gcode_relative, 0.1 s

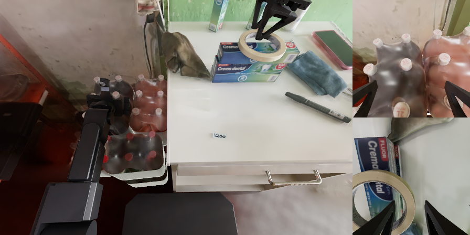R 596 -183 121, 2 21 -98, 100 -4 1, 43. L 609 272 -172, 84 9 -53, 1 -99 -15, 99. Base. Camera 218 25 341, 51 -1 -86, -1 -100 1

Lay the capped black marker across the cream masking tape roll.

T1 G91 G1 X-0.9 Y-1.7 Z0.7 A-0.3 B0.3 C0.4 S43.6
T2 G91 G1 X0.0 Y0.0 Z0.0 A0.0 B0.0 C0.0 S99.0
